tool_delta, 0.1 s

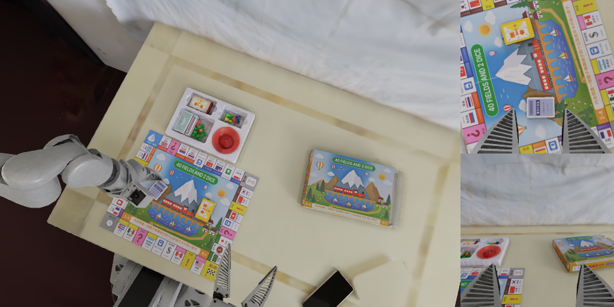R 54 670 -142, 40 34 85, 91 -1 -42, 119. L -250 779 44, 11 99 -9, -64 0 -77, 70. Camera 878, 0 98 19, 100 0 0

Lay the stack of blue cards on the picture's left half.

R500500500500500500501 L502502490499500500501
